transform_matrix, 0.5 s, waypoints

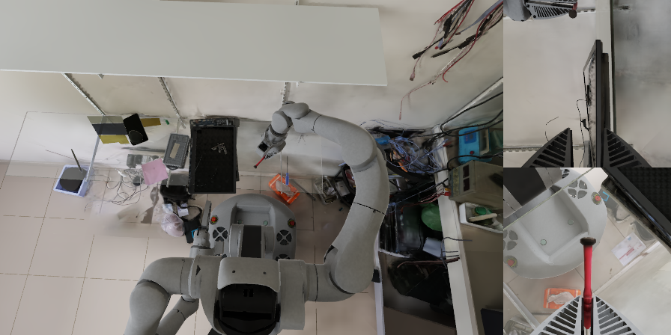R 502 -43 71, -8 17 -98, 62 78 8, 8. L 271 198 40, 100 -6 0, 0 4 -100, 30. Camera 35 -5 1269, 32 2 -95, 5 -100 0
right matrix: -0.782 0.619 -0.078 0.502 0.602 0.781 0.165 -0.043 0.163 0.082 -0.983 0.071; gripper: 0.008
left matrix: -0.062 0.001 0.998 0.271 -0.997 0.040 -0.062 0.198 -0.040 -0.999 -0.002 0.040; gripper: 0.030

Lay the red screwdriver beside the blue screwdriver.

right matrix: -0.948 0.282 -0.146 0.489 0.263 0.955 0.139 -0.059 0.179 0.094 -0.979 0.056; gripper: 0.000
left matrix: -0.061 0.000 0.998 0.270 -0.997 0.039 -0.061 0.198 -0.039 -0.999 -0.002 0.040; gripper: 0.032
